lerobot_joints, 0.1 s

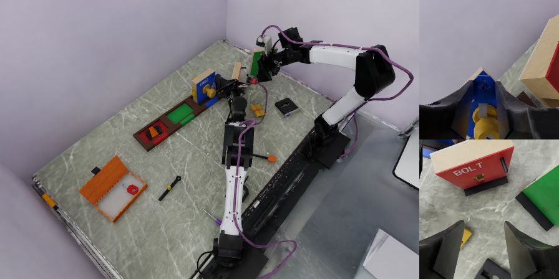R joints -14 78 51 -18 -23 -15, 356 -332 137, 74 22 -64, 23 -97 -7, 57. L joints -55 157 107 69 -20 54, 466 -204 136, 79 -53 31, -19 -69 -70, 32. Camera -47 446 939, 36 -41 -84, -75 -67 0
{"right_j1.pos": -14.0, "right_j2.pos": 77.5, "right_j3.pos": 50.7, "right_j4.pos": -18.1, "right_j5.pos": -22.8, "right_j6.pos": -15.4, "right_grip.pos": 63, "left_j1.pos": -55.0, "left_j2.pos": 156.6, "left_j3.pos": 106.6, "left_j4.pos": 68.8, "left_j5.pos": -19.5, "left_j6.pos": 54.4, "left_grip.pos": 35}

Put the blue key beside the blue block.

{"right_j1.pos": -14.0, "right_j2.pos": 77.5, "right_j3.pos": 50.7, "right_j4.pos": -18.1, "right_j5.pos": -22.8, "right_j6.pos": -15.4, "right_grip.pos": 63, "left_j1.pos": -54.2, "left_j2.pos": 156.9, "left_j3.pos": 107.1, "left_j4.pos": 67.1, "left_j5.pos": -19.8, "left_j6.pos": 53.7, "left_grip.pos": 0}
